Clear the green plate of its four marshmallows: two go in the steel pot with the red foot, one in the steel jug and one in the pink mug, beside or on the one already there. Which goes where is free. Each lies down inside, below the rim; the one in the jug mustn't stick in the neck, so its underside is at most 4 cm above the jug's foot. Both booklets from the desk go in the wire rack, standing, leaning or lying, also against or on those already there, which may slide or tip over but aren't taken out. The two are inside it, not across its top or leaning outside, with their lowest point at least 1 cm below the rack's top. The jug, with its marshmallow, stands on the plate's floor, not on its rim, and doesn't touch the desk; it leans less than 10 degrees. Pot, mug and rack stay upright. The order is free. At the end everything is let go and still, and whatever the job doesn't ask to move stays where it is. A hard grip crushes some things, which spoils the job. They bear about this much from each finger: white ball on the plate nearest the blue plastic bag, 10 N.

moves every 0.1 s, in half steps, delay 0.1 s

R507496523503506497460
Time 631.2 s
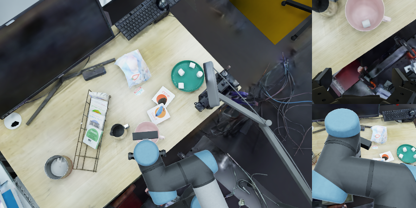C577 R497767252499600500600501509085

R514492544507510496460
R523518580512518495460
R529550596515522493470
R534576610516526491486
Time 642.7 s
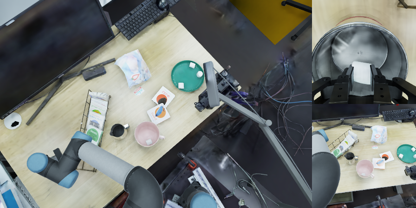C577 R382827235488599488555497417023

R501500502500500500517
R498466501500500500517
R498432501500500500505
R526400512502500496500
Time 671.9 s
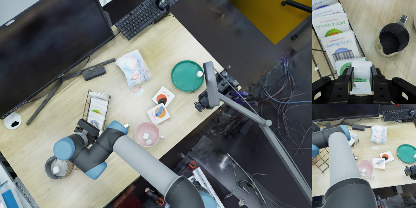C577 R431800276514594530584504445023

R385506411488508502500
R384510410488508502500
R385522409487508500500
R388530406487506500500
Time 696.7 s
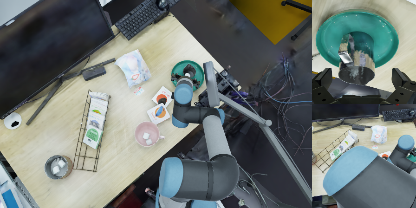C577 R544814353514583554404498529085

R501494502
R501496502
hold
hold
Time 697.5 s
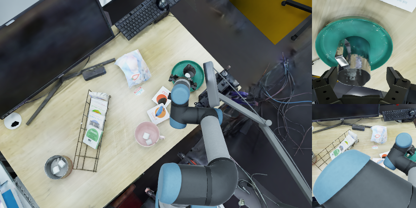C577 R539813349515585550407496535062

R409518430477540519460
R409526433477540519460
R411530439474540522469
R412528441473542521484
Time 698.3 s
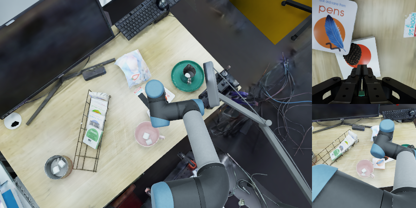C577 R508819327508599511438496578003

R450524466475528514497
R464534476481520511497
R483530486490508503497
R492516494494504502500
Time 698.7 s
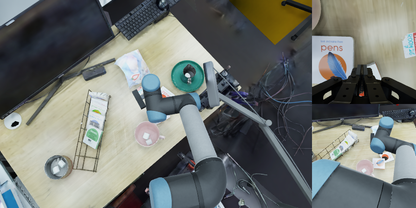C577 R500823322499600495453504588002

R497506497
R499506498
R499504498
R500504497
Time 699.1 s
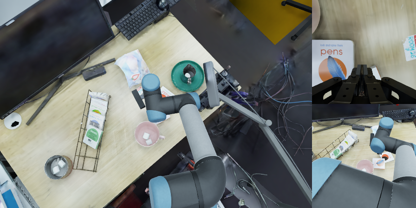C577 R499824322499600495453504588002

R500504497
hold
hold
hold
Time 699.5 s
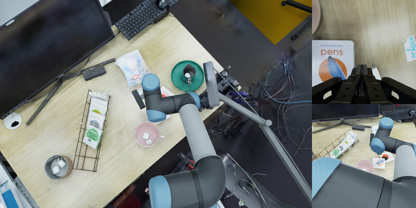C577 R499824321500600494453505588002

hold
R500524500
R500548500499500498499
R502558499
R502550499
R502536499
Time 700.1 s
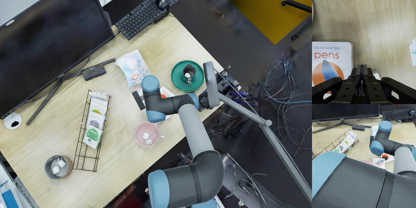C577 R499831321500600494453506588002

R500530500
R500524500
R500524500
R503514492
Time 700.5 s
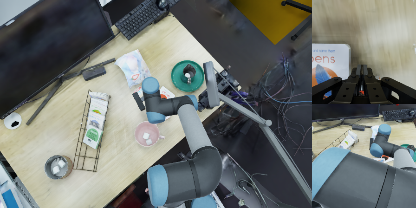C577 R499837321500600494453506588002

R508506485
R514500473499494498499
R515498466500488497499
R524496454502480499499
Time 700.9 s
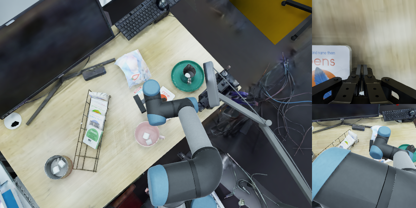C577 R501838318501600493451507587002

R528496447503478500499
R533494443501476502499
R531494444500476500499
R535494446500476500499
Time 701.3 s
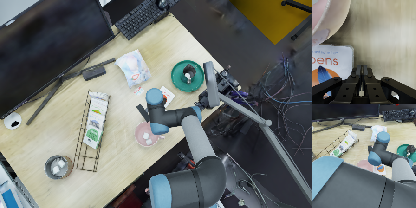C577 R506838307502600493438507578002

R540496448502476499499
R541496452503476500499
R540496455503478500499
R534496463501482502499
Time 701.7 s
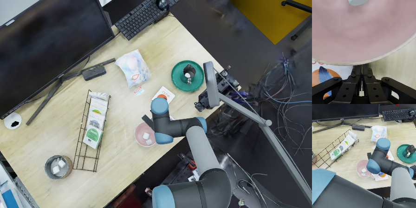C577 R512838299503600493428507570002

R528496471502486499499
R517496486502492499499
R507496496
R501496502
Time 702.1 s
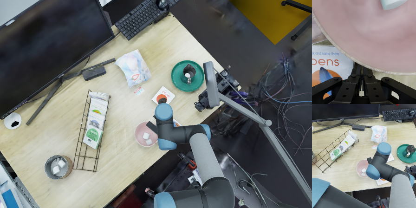C577 R516838294504600494423507564002

R501496502
R501496502
R501496502
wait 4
R509500492500494500499
R517498483500490500499
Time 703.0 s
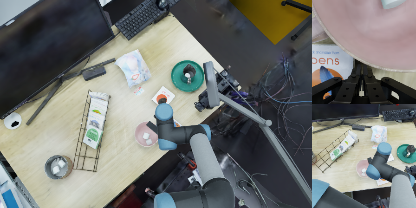C577 R517838294504600494423506564002

R528498474500486500499
R531500471500486500499
R535500470500484500499
R535500470500484500499
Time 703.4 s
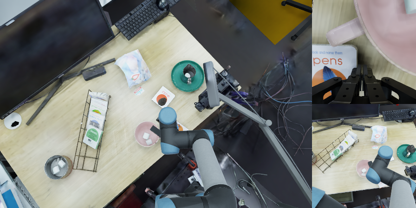C577 R521838289504600495418506557002

R530500474500486500499
R526502481500488500499
R513502491500494500499
R507500496
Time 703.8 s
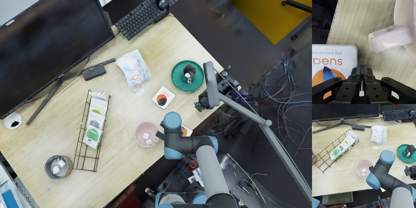C577 R526838285504600495413506550002

R500500500
hold
hold
hold
R492472506498500501540
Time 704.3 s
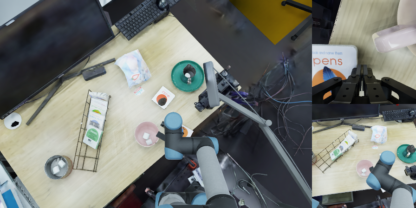C577 R527838285504600495413506550002

R483442511500500503540
R510430497504500526540
R540442476508500546530
R563462470512496561518
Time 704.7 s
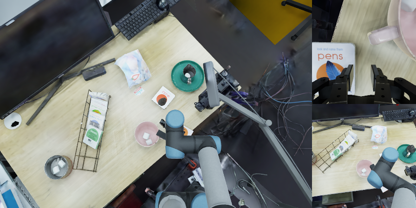C577 R527829285496600496413498550033

R560474478517490559505
R562484486522484560500
R563486491525480563500
R565492490530480563500
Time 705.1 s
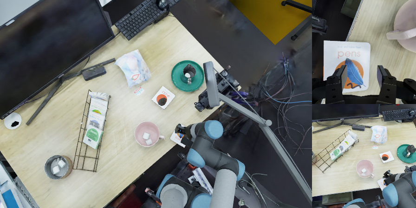C577 R538824281459591504418461541044

R566496485532484565500
R564510474535498560500
R562520465535510560500
R549536458533522551500
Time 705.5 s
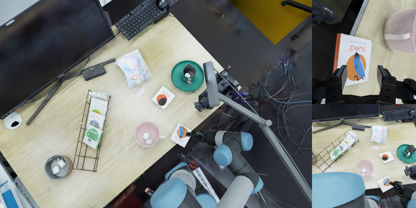C577 R550824277427566516438425524044

R540540458529528546500
R511540472520524533500
R491536489515520524500
R483522501508508512500
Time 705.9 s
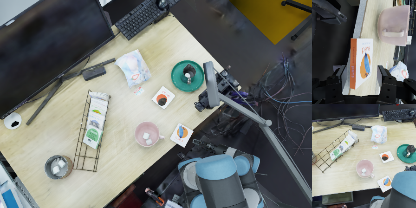C577 R555832271416539538465408517044

R493510501502504506500
hold
hold
hold
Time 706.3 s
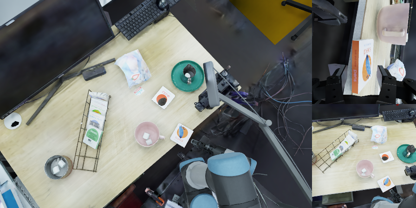C577 R555833271416537540467407517044

hold
R483514514503502503500
R465528530504502507500
R453532535504500507500
R455528528
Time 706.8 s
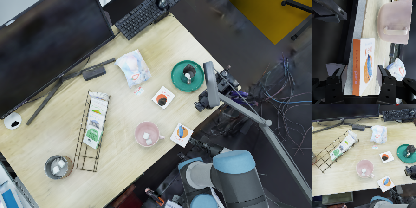C577 R551836274415534541470406516044

R473514515
R487506506
hold
hold
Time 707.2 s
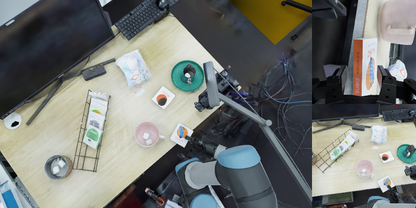C577 R547839277415533541471406515044

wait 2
R500500500500500500460
R500500500500500500460
R500500500500500500460
R500500500500500500471
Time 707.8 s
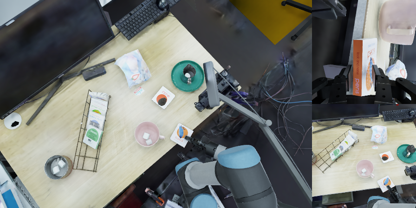C577 R547839276415533541471406515024

R500498500500500500482
R500498500500500500482
R500474500500500500482
R500448500
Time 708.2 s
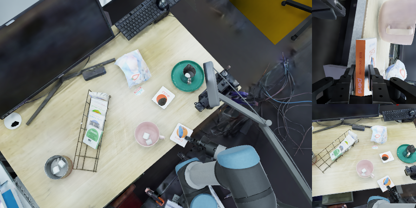C577 R546838276415533541471406515018

R500410518498500488490
R499392535493500477485
R497380552490500467487
R498380557489500465487
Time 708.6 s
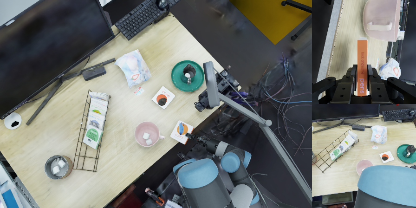C577 R546823280418541540463409517013

R482384550489498462487
R466386537486496462490
R436398515483492462490
R423404500482492463490
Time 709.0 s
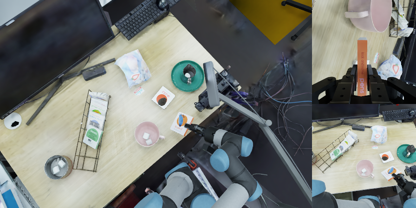C577 R542802288429562534442422524013

R405418481483490465490
R401422474483492467490
R394434465481490469490
R391436462481490469490
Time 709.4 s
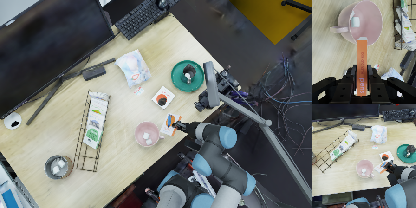C577 R525788285443579522426439528013

R387442457482490470490
R387444454484490472490
R386450453482490473490
R385452451481490472490
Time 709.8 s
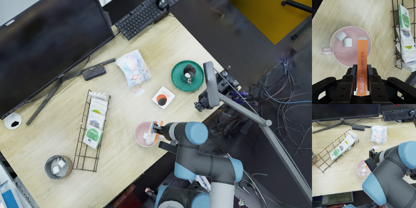C577 R505778277458590509414457529013

R382458451482490473490
R381462449482490473490
R379472451484490472490
R376478450484492472490
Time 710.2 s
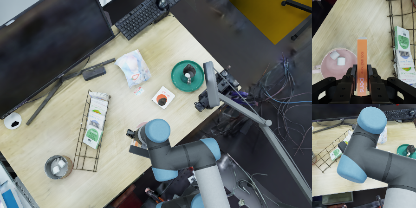C577 R483770268474597497407476527013

R373490450487490472490
R373498450488490474490
R373514453492490472490
R375526455495492473490
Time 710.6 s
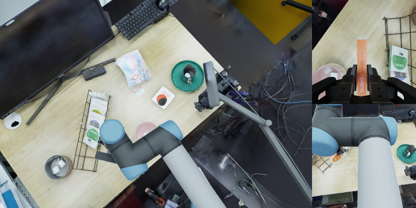C577 R461768259492599488403495522013

R378550459499492474490
R384566462502492477490
R391584467504492480490
R393588470507492481490
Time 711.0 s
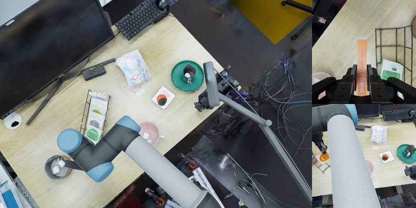C577 R436779251509599488402511516013

R404588474506494482490
R411584476507494484490
R436574484504496489490
R453564488503496492490
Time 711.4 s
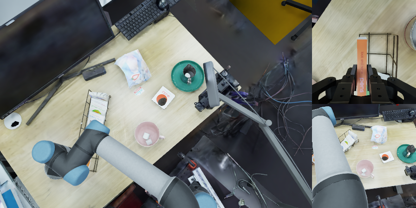C577 R422793247518598492403519514013

R479538497
R489518499
hold
hold
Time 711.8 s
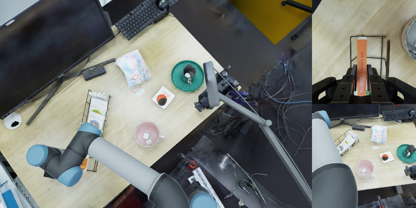C577 R418799246521597493403522513013

hold
R498524501
R498548501
R500568500
R502572499
R502566499
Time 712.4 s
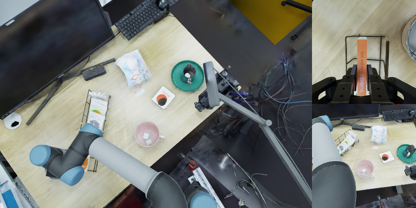C577 R417807246521598493403522513013

R502556499
R502538499
R502528499
R502514499
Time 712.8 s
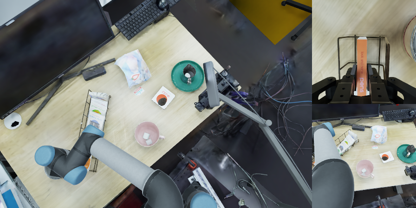C577 R417816246521598493403522513013

R502508499
R503504497
R503504497
hold
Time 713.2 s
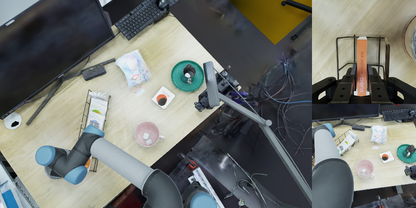C577 R417817246521597493403522513013

hold
hold
R500500500500500500514
R500500500500500500509
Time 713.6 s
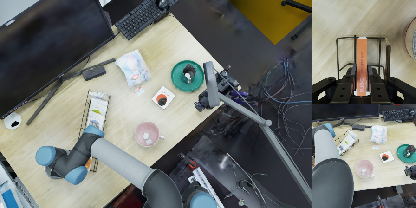C577 R417817246521597493403522513013

R496490501500500500509
R491478502
R480452504
R471432506
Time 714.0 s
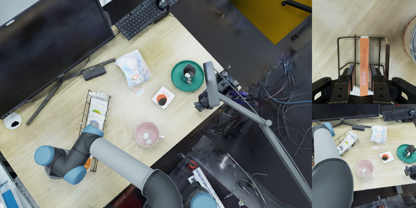C577 R417815246521597493403522513022

R512438542500504503500
R558456577500506503500
R597482604501510504500
R597492607502510506500
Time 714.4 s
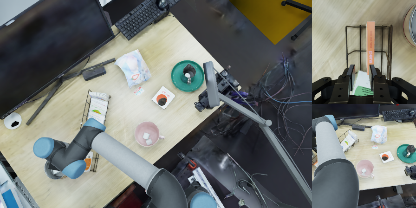C577 R421806255520598492403521515022

R599504607502512506500
R599504607504512505500
R599506607505514503500
R601508606507516505500
